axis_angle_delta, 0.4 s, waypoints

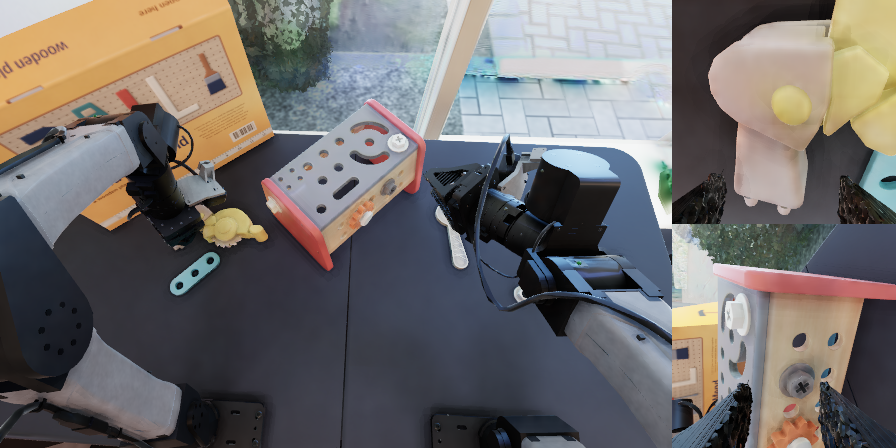R 359 -121 167, 69 55 -47, -26 -42 -87, 35. L 313 326 46, -10 21 -97, -69 -72 -8, 58. Camera 97 5 614, 39 5 -92, 5 -100 -3

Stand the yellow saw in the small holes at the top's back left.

right rotation: -0.04 -0.99 0.13 0.1; gripper: 3.6
left position: 0.9 0.2 -2.3; rotation: -0.57 -0.78 -0.26 0.9
